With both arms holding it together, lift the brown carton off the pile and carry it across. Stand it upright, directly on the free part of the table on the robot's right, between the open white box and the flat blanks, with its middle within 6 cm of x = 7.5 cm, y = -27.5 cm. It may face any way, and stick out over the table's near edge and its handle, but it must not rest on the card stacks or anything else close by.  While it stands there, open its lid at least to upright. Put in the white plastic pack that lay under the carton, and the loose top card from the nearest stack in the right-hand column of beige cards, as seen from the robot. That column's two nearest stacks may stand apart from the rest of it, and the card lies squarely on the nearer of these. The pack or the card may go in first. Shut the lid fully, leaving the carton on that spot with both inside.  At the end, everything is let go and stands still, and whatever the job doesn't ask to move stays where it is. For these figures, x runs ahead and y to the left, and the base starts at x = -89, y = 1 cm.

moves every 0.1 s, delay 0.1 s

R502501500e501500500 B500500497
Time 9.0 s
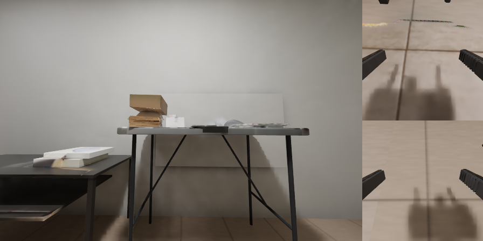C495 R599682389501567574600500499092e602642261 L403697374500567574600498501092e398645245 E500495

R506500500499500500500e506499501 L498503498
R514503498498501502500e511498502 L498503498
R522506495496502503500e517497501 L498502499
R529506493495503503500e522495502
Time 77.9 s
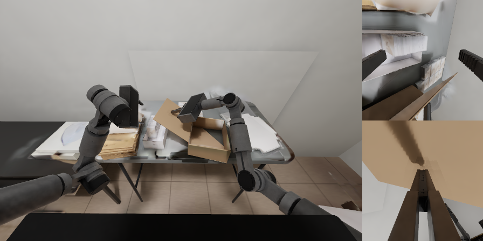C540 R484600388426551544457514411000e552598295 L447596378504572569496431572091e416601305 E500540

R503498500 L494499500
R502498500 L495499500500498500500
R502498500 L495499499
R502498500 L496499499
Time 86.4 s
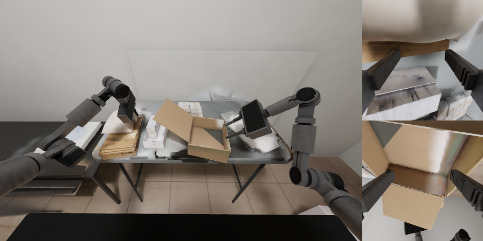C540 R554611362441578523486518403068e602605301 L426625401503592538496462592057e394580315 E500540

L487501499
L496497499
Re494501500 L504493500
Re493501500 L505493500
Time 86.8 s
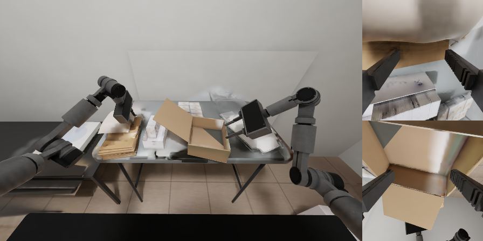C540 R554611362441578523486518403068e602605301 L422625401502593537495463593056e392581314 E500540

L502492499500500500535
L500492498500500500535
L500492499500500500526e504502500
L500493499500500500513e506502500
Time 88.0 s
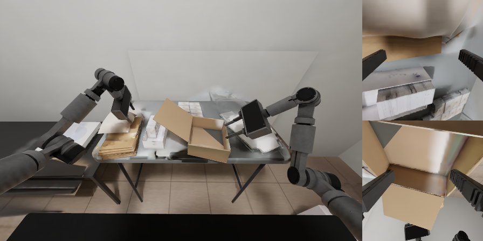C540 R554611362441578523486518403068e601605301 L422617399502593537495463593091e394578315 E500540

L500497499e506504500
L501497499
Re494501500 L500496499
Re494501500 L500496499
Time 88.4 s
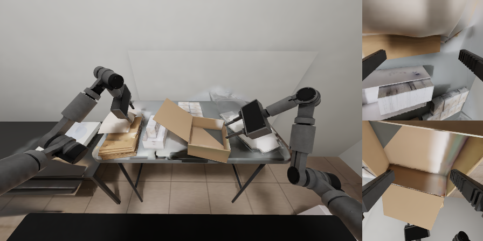C540 R554611362441578523486518403068e600605301 L422616399502593537495463593091e396578315 E500540

L500497499
L500497500
L500496500
L500498500
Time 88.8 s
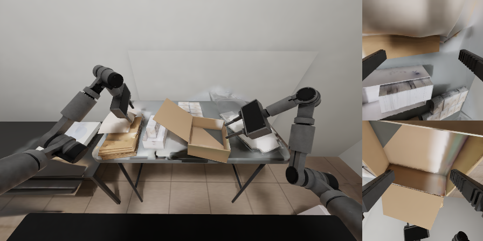C540 R553611362441577523486518403068e599605301 L422614399502593537495463593091e396578315 E500540

Le504504499
Le504504499
hold
hold
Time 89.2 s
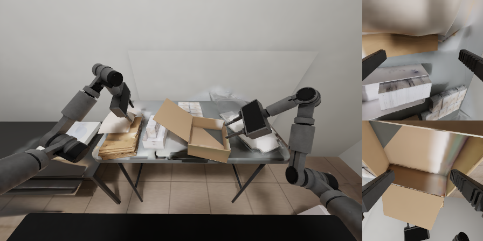C540 R553611362441578523486518403068e599605301 L423613399502593538495462592091e397578316 E500540

hold
L501498497e500503499
L502493490501501499500e498506498
L502488482e496510497
L500485474501501500500e496512496
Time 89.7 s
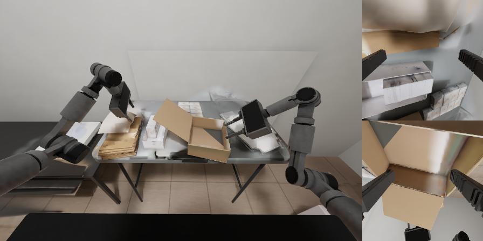C540 R553611362441578523486518403068e599605301 L424611396503592539496462592091e397579315 E500540

L498482469502501500500e495514495
L494483466502501500500e494515494
L491485465502501500500e494514494
L490488468502500500500e495513494
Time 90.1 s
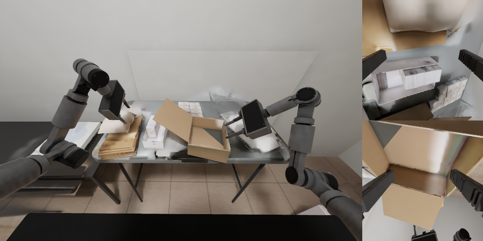C540 R553611362441578523486518403068e599605301 L422602381504591542498459591091e394585313 E500540

L491492475502500500500e497511495
L494496485e498507497
L497499494e499503499
hold
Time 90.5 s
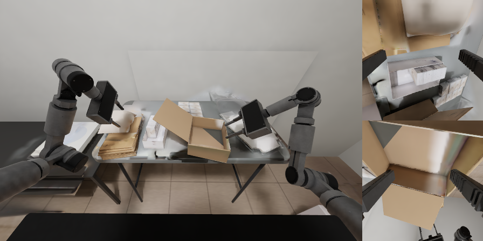C540 R553611362441578523486518403068e599605301 L419600374504590543498457590091e393588312 E500540

hold
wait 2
L500503501501501499500e499505498
L500509502503504496500e495516492
L497516503505508492500e491529484
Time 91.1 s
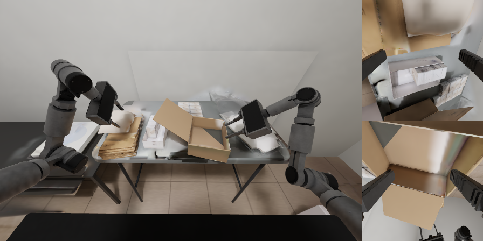C540 R554611362441578523486518403068e599605301 L419601374508589545499455589091e392592309 E500540

L491519504509510489500e486539475
L482519503513509489500e483545466
L470516500516507492500e482547459
L459510497519505497500e482544454
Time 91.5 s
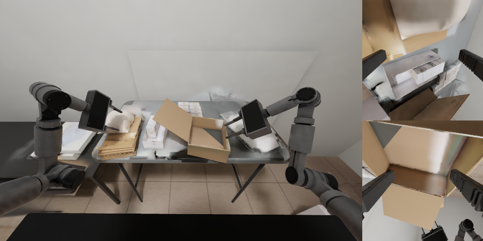C540 R553611362441578523486518403068e599605301 L414607375525579556504442581091e387605299 E500540

L451505492520502501500e483540451
L449500488520500505500e485533451
L453496485517498508500e487526456
L462494486513498508500e490517466
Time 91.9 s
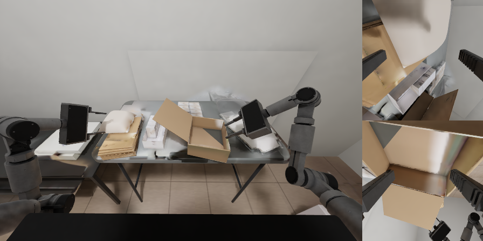C540 R553611362441578523486518403068e599605301 L394607372525560576509421560091e380620281 E500540

L477496490508499505500e494509479
L492499496502499502500e498504492
hold
hold
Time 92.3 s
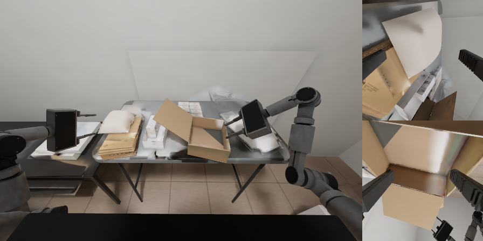C540 R553611362441578523486518403068e599605301 L386606369520555581513416553091e378625272 E500540

hold
hold
L498506501505500499500
L496511503510500498500
L496515503510500497500
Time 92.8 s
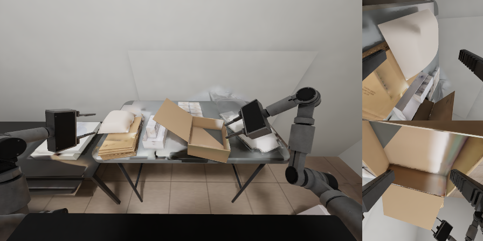C540 R553611362441578523486518403068e599605301 L385606369520550584513413548091e379627269 E500540

L497511502507500497500
L497511502507500497500
L496512503510500497500
L496515502510500497500
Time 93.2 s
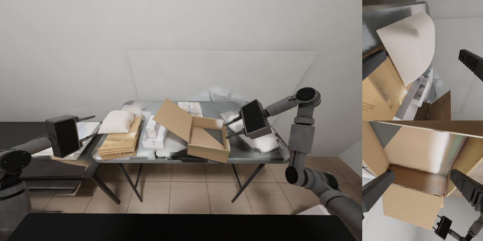C540 R553611362441578523486518403068e599605301 L383611371522535591509406534091e386633256 E500540

L497512502507500498500
L499512501507499498500
L500513501508497498500
L500515500508496497500e526506480
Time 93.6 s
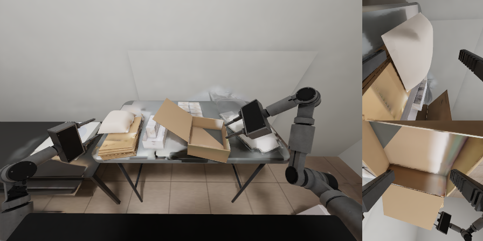C540 R553611362441578523486518403068e599605301 L382615372522525594507403524091e392636247 E500540

L500514500509497497500
L500514501509497497500
L499515501508497497500
L500511505507496498500
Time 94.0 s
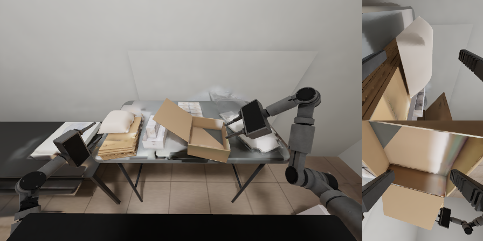C540 R553611362441578523486518403068e599605301 L382621372518511598503401511091e400638239 E500540

L501506509505496499500
L502503510504496499500
L502503509503496499500
L502503509503497499500
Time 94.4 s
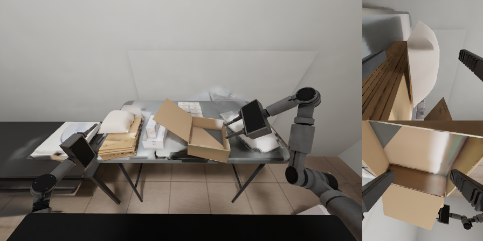C540 R553611362441578523486518403068e599605301 L382624375512504599501400504091e405638237 E500540

L501502508
L501500507
L501500507
L501500506
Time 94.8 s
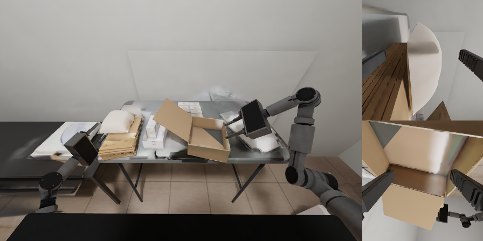C540 R553611362441578523486518403068e599605301 L383625379511502599500400502091e407638239 E500540

L501500505
L501500505
L501500505
L501500504
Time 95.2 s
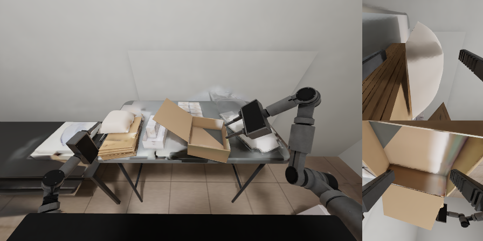C540 R553611362441578523486518403068e599605301 L383625380511502599500400502091e407638241 E500540

L501500504
L501500504
L500500504
L500500504
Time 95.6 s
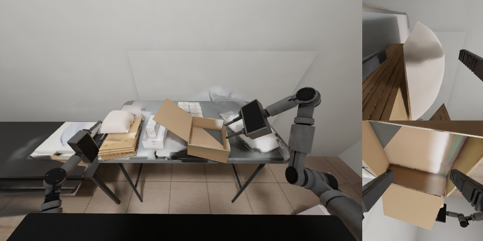C540 R553611362441578523486518403068e599605301 L383625382511502599500400502091e407638243 E500540

L501500504
L501500504
L501500504
L501500504
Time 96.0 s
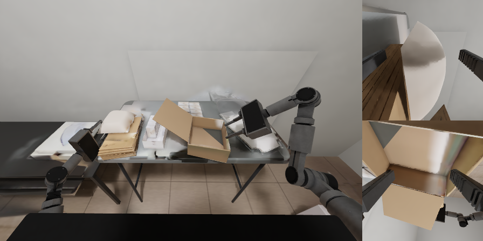C540 R553611362441578523486518403068e599605301 L383625384511502599500400502091e407638244 E500540

L501500504
L500500502500500500460
L500500501500500500460
L501500500500500500460
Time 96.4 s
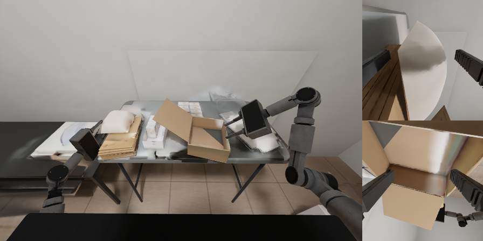C540 R553611362441578523486518403068e599605301 L383625385511502599500400502075e407637245 E500540

L501500500500500500460
L500500500500500500460
L500500500500500500460
L500500500500500500460
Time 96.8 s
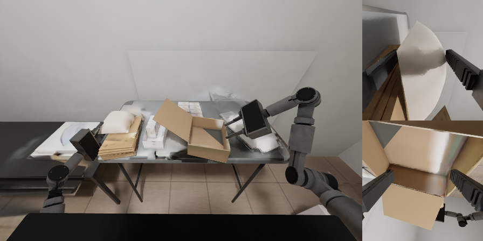C540 R553611362441578523486518403068e599605301 L383625385510502599500400502058e407637245 E500540

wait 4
L500495499
L500489498
L500486498
L499485498
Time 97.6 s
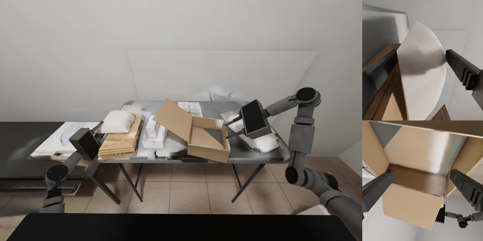C540 R553611362441578523486518403068e599605301 L384622384511503599501400503058e408637246 E500540

L499485498
L499485498
L500485498
L500486498
